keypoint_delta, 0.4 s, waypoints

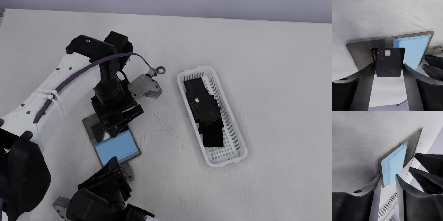R -125 725 151, -36 65 67, -29 -76 58, 28. L -136 712 257, 16 97 -16, 44 -22 -87, 53. Camera 752, 0 92 38, 100 0 0

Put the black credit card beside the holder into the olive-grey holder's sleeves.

R499510502505503498503505499 L496512499499498502504499488
